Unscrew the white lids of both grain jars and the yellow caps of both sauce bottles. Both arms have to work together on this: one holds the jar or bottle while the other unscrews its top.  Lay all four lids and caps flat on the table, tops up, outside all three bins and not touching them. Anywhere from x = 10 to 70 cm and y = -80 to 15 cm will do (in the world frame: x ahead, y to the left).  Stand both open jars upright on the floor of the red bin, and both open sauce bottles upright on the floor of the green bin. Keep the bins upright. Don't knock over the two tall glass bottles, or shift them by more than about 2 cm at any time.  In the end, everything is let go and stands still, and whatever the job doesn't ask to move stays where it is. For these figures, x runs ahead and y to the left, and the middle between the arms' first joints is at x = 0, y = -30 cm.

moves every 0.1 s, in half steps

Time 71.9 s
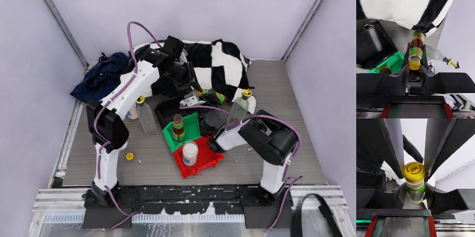C560 R524669380493488599576435498048 L515660372560577523576437513031

R500494500 L500484504406386459490
R502492501 L496484503414394461490
R502494501 L497486501433420469490
R502494501 L497488498449440476490
R500494500 L496486500466464483490
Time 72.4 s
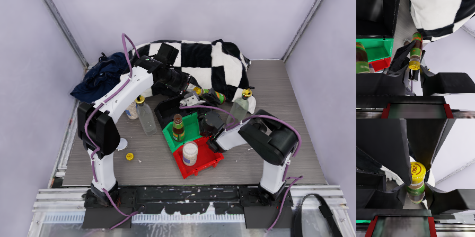C560 R524669380493488599576436498048 L514660372560577524547443567031

L494488499476478489490
L487484495483486493490
L480482491486490497490
R501504498 L474474490488492498490
R501506498 L466468490489494499490
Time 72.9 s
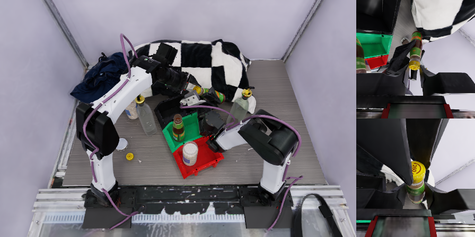C560 R524667380493486599578437497048 L514658372561576523541445573031

R503506499 L467466493494496499490
R504508500 L469462498497500498490
R504508500 L474464501
R504506500 L480470503
R503504499 L485480498
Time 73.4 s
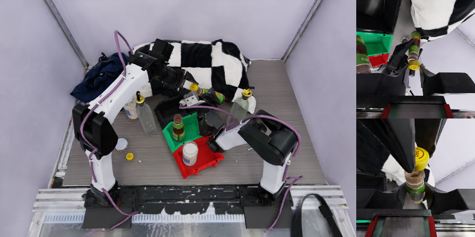C560 R523668380493487599577436497048 L511655373560576524541445573031

L488488493
L490486494
L490486497
L492486498
L497490498
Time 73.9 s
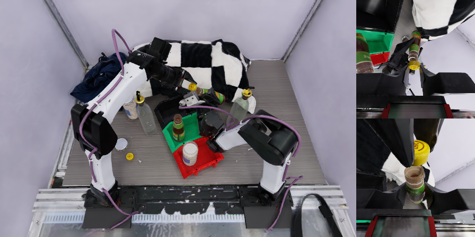C560 R523668380493487599577436497048 L510654372561576522541446574031

L499496497
hold
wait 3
L490494501497500501490
L477488503495502502490
R483500486493476501490 L436490524487502499490
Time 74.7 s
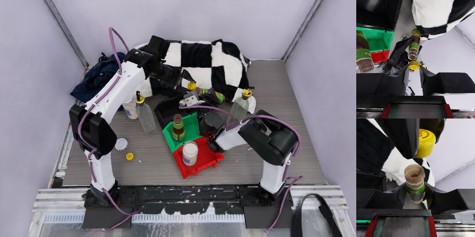C560 R523668380492487599577436498048 L508650372562575522540445574031

R464496470485452503490 L398502543479500497490
R451484452478430511490 L361536555468496496490
R444470441473420519490 L343570554460492498490
R439470433466416527490 L340590522454486504490
R438482426459416528490 L342582496457482508490
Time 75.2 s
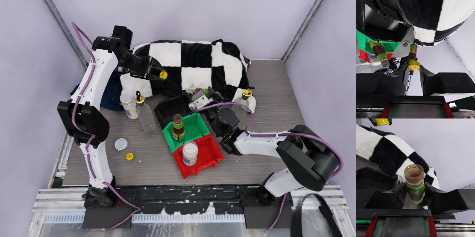C560 R519658372459492591577443530048 L478650384561576521530453583031

R439498422451418525490 L344570458462476518490
R439506417445418524490 L343570432465472526490
R442506415439422523490 L347562405469468538490
R444492416436424524490 L348554396476464546490
R447472419437430526490 L354570392477462553490
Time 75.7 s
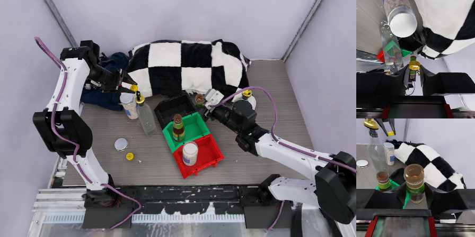C560 R513657358425509565560468574048 L448658372545587520516470594031

R448448425439434530490 L358594397472462558490
R454454435447442530490 L369630419468462557490
R459472442451448525490 L377654442466462556490
R469498462464464519490 L390676470468464553490
R475516479474476513490 L399684487470466550490
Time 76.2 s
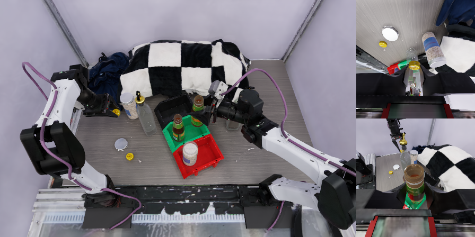C560 R508653348408512538538496592048 L428678357516598511502489599031

R481524496483488509490 L420680499477474540490
R485532506489494508490 L436680503480478532490
R491536508490498506490 L457660499484486521490
R493540508491500504490 L472632496488490514490
R493538508491500504490 L481596494491492511490
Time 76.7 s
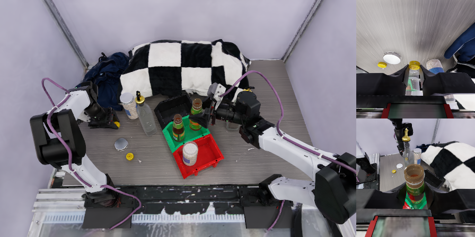C560 R507657347407512534535499594048 L422702356504600504496497600031

R493532508493500505490 L484574488490492510490
R493530508493500505490 L486558485488494509490
R493530508493500505490 L487550481484494507490
R493532508493500505490 L488546477484494507490
R493534508493500505490 L490544474483494506490
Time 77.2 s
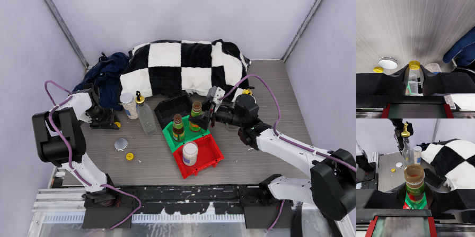C560 R507661347407512534535499594048 L421706358503600506495494600031

R493536508493500505490 L490542474483494506490
R493536508493500505490 L491542472483494506490
R494536506494500506490 L492536473484496505490
R494538506494500506490 L494522483491496504490
R494544506494500506490 L497506494
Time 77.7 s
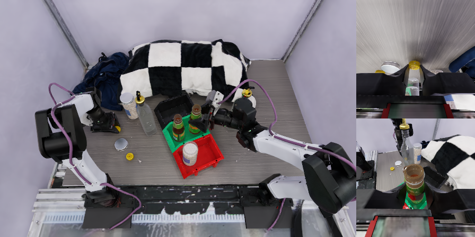C560 R507667348407511534535499594048 L420711355500600500493500600031

R494546506494500506490
R494552506494500506490
R495556504495500504490
R495554504495500504490
R496552503495500504490
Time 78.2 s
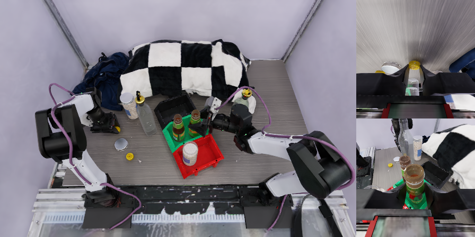C560 R507677348407513534535501594048 L420711355500600499493501600031

R496544503495500504490
R497540501495500504490
R497526501495500504490
R497518501495500504490
R497510501495500504490
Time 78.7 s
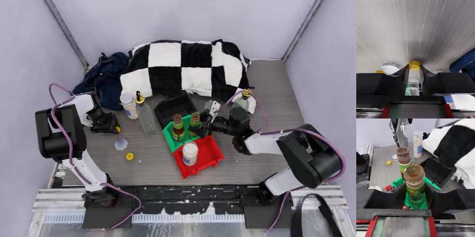C560 R507681348407513534535501594048 L420711355500600499493501600031

R497510501495500504490
R498514499494500503490
R498516499492500502490
R499516497492500502490
R501512498492500502490
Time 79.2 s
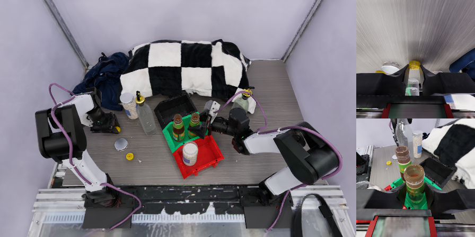C560 R507682348407512534535502594048 L420711355500600499493501600031

R501504498
R501504498
hold
hold
hold
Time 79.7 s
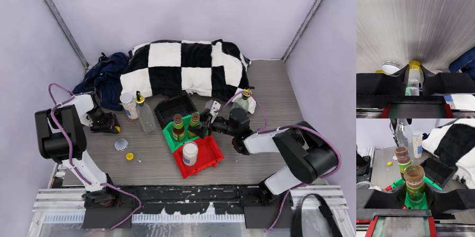C560 R507682348407511534535504594048 L420711355499600500493500600031

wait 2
R500506500
R500510500
R500514500
R501516498
R501516498
R504516497
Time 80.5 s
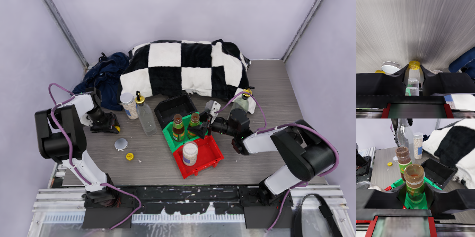C560 R506682348406509534534503594048 L420711355499600500493500600031

R503518499
R503518499
R503518499
R503518499496502495490
R504516497496502495490
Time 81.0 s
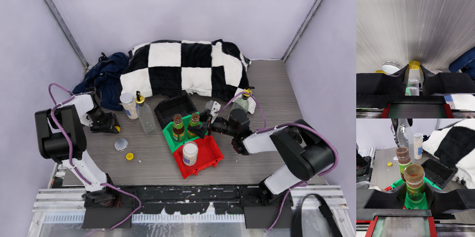C560 R506682348406509534534503594048 L420711355499600500493500600031

R503516499496502495490
R504516497496500495490
R502516497496500495490
R502516497
R504516497
R502514497
R502514497
R502514497
R502514497
R502514497
R502514497
R502514497
R502514497
R502514497496500495522 L500502500500500500526
R502514497497500496522 L500502500498500499526
R502514497495500497520 L500500500498500499523
R497490501
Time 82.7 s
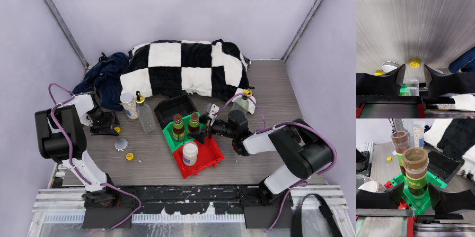C560 R507688346407516533534506594069 L420711355499600500493500600056

R504464500505498507500 L501486494496500500500
R515456494505498507500 L501472489494500499500
R538440485503498506500 L502440485492500498500
R558426475503496506500 L501408487494500499500
R570416470506496506500 L501372494
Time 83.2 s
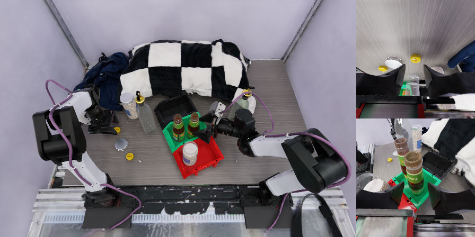C560 R514682346408515535537506593069 L420704355500600498493502600056

R571416469507496504500 L501354494498502499500
R549418470525500500518 L509350505513512501521
R529418473541502496518 L517356514526520503521
R492418470559504494513 L535370527537540507516
R468414475568508493500 L548380545544554511500
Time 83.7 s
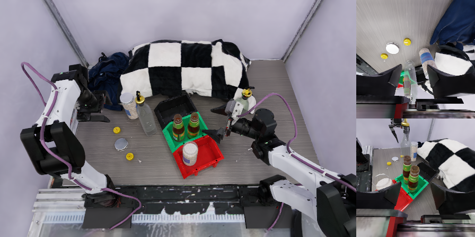C560 R522666342409507540539488591086 L419679359497599513498487599077

R425430469559506494500 L561410555525568516500
R402442474547506494500 L564436561506574522500
R377460479529510493500 L553466560486570529500
R362458489521514496500 L541500549467562534500
R351454499514522499500 L529526535460552539500
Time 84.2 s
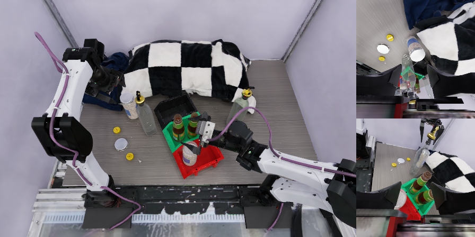C560 R497665330406511533527464589086 L434665375494597524542481589077

R351460503510528503500 L522530531462548543500
R357472509502536508500 L512530516472534533500
R361478511498542512500 L504530505482522524500
R367480512494548519500 L492524491487510515500
R369480513490552526500 L488514493493506512500
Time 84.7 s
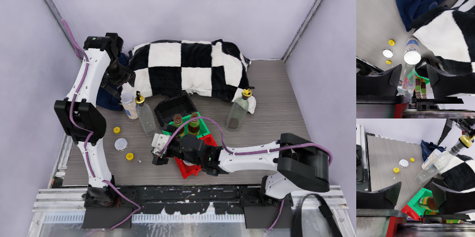C560 R469675325414523545534460585086 L438668379485598515558496582077

R372482511489556533500 L489512496493504508500
R374486507488556537500 L490512497493504508500
R389482506491552541500 L493512496493504508500
R402478502492546543500 L492512498494502506500
R426468504493534542500 L494512499494502506500
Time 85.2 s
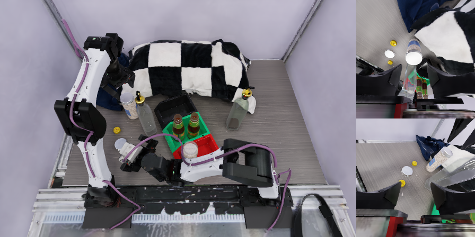C560 R449684323425522563553463576086 L437668379483598514558498581077

R441456503494526540500 L497510501495502504500
R461448503494518536500 L499506502
R470442504495512534500
R477444501496508532500 L503494504
R478446499497504530500 L503492502
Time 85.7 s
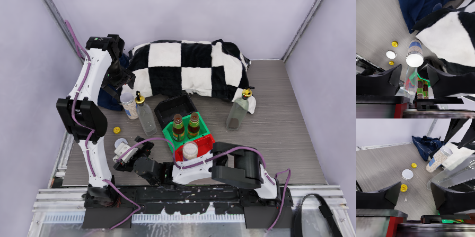C560 R445685324431518570563467570086 L436670379481598512559501581077

R478448499496504528500 L503496499
R476450498496502528500 L502496501
R479456497496502523500
R486468497497500517500
R493486496500500509500
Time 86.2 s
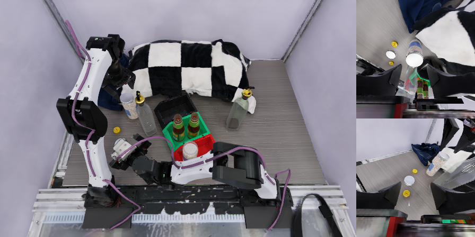C560 R442679324430511571567475570086 L436670379482598512559501580077

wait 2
R502504501
R502506501
R502506501
R502506501
R502506501
R502506501
R502506501
R502506501
R502506501
R502504501
R502504501
R502504501
R502504501
R502504501
L504512500499500493500
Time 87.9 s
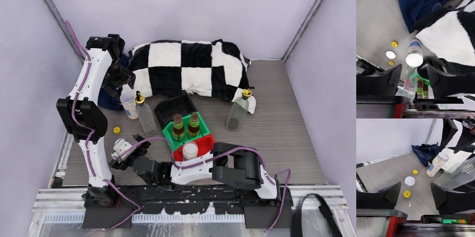C560 R442678324430510571568476570086 L436670379482598512559501580077

L509526500496500486500
L509548496489502478500
L511566492483502472500
L505568496482500474500
L501566498483500477500
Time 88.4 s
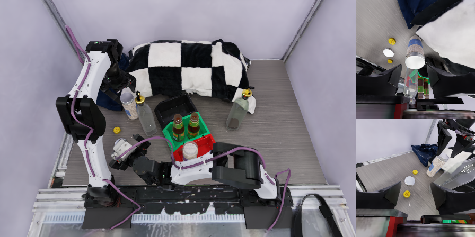C560 R442678324430510571568476570086 L437676377491599507559500580077

L502560501485500482500
L503562499483502486500
L501554498485500489500
L501546498487500490500
L500538496490500494493
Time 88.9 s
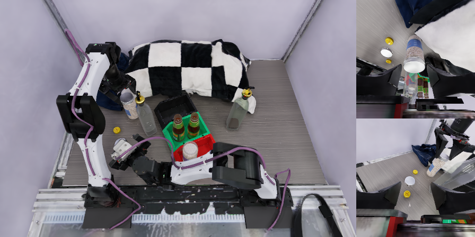C560 R442678324430510571567476570086 L438679377497600503560499580076

L499536497490500494493
L499536497490500497487
L499536497490500497492
L497534496490500497475
L499524497495500497479
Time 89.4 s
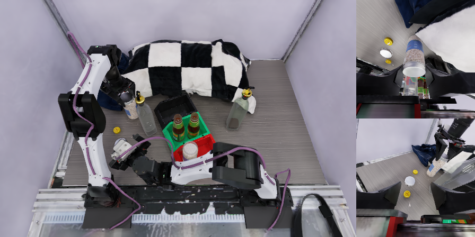C560 R442678324430510571567476570086 L438683377499600500560501580059

L498510499498500499485
L501510498498500499485
L505496491497500501485
L509484484496498500490
L515466481500498496490
L521448482505496491490
L514432471519490483490
L511416460531486474490
L502408444544486472490
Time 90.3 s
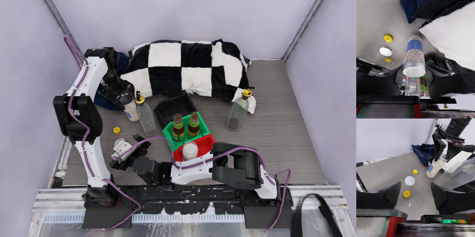C560 R442679324430510571567476570086 L438682374503600501559498581059

L492400449555488476490
L485406453562496484490
L486418451562504491490
L486438428547518499490
L484452406535528504490
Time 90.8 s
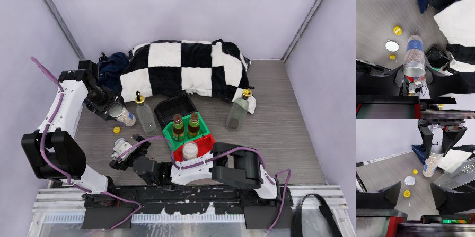C560 R442679324430510571567476570086 L433673355510597522555476580059

L488464395517538503490
L495474387504542497490
L502484402494540494490
L509494411490536494490
L512494433492528493490
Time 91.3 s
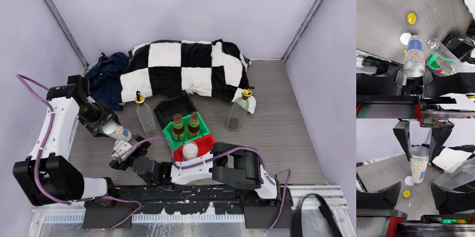C560 R442679324430510571567476570086 L430674336514598515570479569059

L515490453498522495490
L513482473503514495490
L511478485506508497490
L511476492507504495490
L511476492507504495490
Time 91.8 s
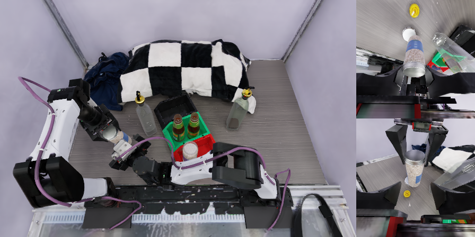C560 R442679324430510571567476570086 L430675333515598512574481564059

L511476492507502495490
L511476492507502495490
L510476494507500495490
L508482498506500497490
L504488500
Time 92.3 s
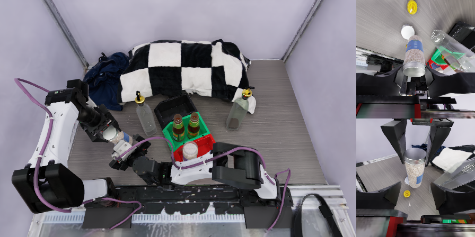C560 R442679324430510571567476570086 L432673331517597514574478563059

L502494505
L501496507
L500496509
L498496508
L499498506
L500500504
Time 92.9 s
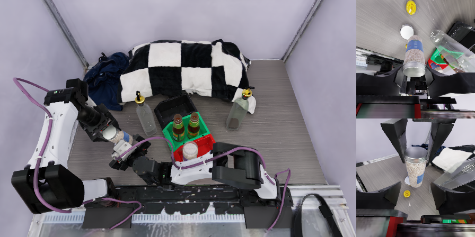C560 R442679324430510571567476570086 L432672332517597515574477563059

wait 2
R488504509
R477506521498498499500
R460510535
R445504549
R444492558
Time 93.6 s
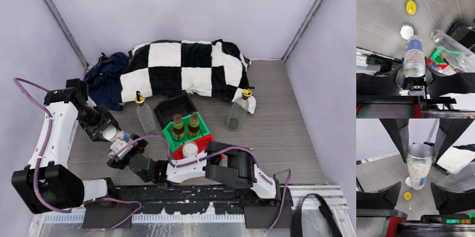C560 R437683327430512570566475571086 L432672332517597515574477563059

R450488557
R463484541501502503500
R470482529
R479484518501500503491
R485482514503500504491
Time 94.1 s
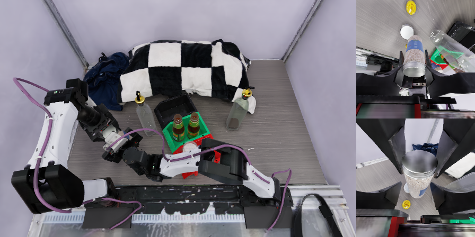C560 R432683332430513570566475571082 L432672332517597515574477563059

R487482515503500504489
R488482516503502504495
R488482516502502505489
R487478518502502505492
R489480515502502505472
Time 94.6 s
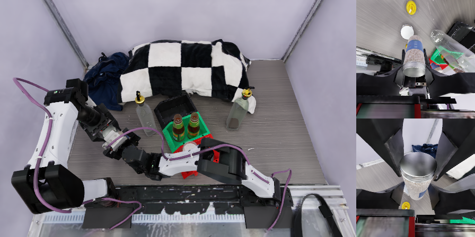C560 R431682334430511571567476570064 L432672332517597515574477563059

R492486507501500503477
R496496500500500500483
R497498498500498500485
R497498498500498500485
R497498496500498500485
R497498496
R497498496
R497498498
R497498496
R497498496
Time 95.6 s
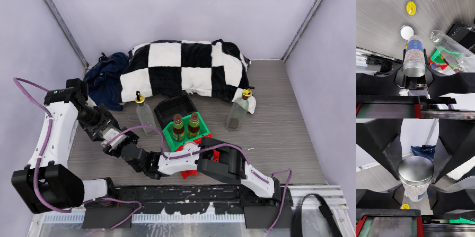C560 R431681335431511571568476569060 L431672332517597515574477563059

R497498496
R497498496
R497498496
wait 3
L501500498498500499519
L501498498498500499519
L498488495497504501517
R502486505502504505490 L492478489496508503500
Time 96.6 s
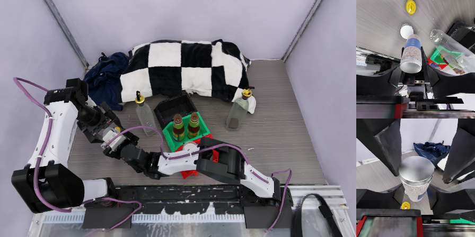C560 R431685334429515569564474572060 L432672332518597515574477563077

R502474508501506510490 L488462489498516503500
R502472508503506511490 L484450488500522504500
R502474505501504510490 L481444489504530505500
R500474504501504510490 L479444488503534506500
R502476505502504508490 L481456485502534505500
